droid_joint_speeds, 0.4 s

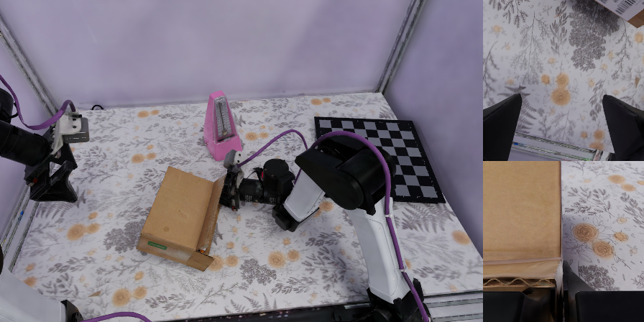R joints 33 127 44 78 -42 -2, 327 48 53, 25 97 -4, 97 -25 -1, 3. L joints 15 93 90 -88 35 90, 289 319 200, 16 -55 -82, -96 -27 0, 83. Camera -125 -4 717, 64 -5 -77, -8 -100 -1

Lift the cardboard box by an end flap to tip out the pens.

[0.05, 0.08, 0.21, -0.12, 0.02, 0.00, 1.00, 0.00, 0.00, 0.00, 0.00, 0.00, 0.00, 0.00]
